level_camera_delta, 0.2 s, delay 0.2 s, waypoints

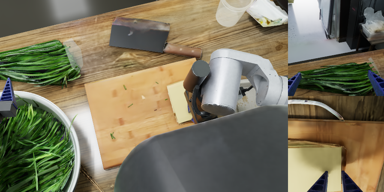R 138 851 173, 0 100 -1, 31 0 -95, 22. L -366 671 213, -1 29 96, 100 -4 3, 103. Camera 900, 0 97 26, 100 0 0

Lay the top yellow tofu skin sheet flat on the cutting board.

R500494500500501500499
